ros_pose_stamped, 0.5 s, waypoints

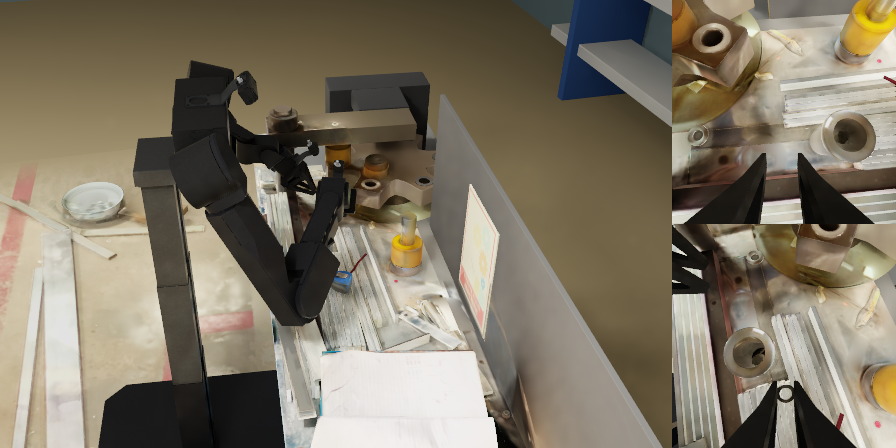R 316 140 164, 16 61 -78, 97 -25 0, 13. L 261 267 159, 67 -6 -74, -9 -100 1, 24. Camera 68 -1545 1286, 12 82 -56, 99 -14 0
right_pose: {position: {x: 0.3158, y: 0.1398, z: 0.1641}, orientation: {x: -0.747, y: -0.576, z: -0.262, w: 0.204}}
right_gripper: {position: 0.0126}
left_pose: {position: {x: 0.2606, y: 0.2674, z: 0.1591}, orientation: {x: 0.933, y: -0.039, z: 0.358, w: 0.019}}
left_gripper: {position: 0.0245}

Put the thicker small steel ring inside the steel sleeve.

right_pose: {position: {x: 0.2864, y: 0.1744, z: 0.1561}, orientation: {x: -0.738, y: -0.574, z: -0.281, w: 0.218}}
right_gripper: {position: 0.0000}
left_pose: {position: {x: 0.2601, y: 0.2917, z: 0.1551}, orientation: {x: 0.933, y: -0.036, z: 0.358, w: 0.018}}
left_gripper: {position: 0.0252}
